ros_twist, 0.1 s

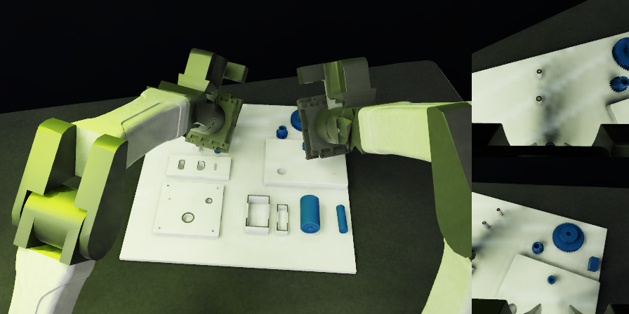R 427 -240 62, 72 3 -69, 5 -100 1, 34. L 504 -68 24, 55 -35 -76, -53 -85 0, 32. Camera -131 12 717, 65 -12 -75, -19 -98 0

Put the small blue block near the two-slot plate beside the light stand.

right_twist: {linear: {x: 0.000, y: 0.004, z: -0.003}, angular: {x: 0.00, y: 0.00, z: 0.00}}
right_gripper: {position: 0.034}
left_twist: {linear: {x: 0.000, y: 0.000, z: 0.000}, angular: {x: 0.00, y: 0.00, z: 0.00}}
left_gripper: {position: 0.033}
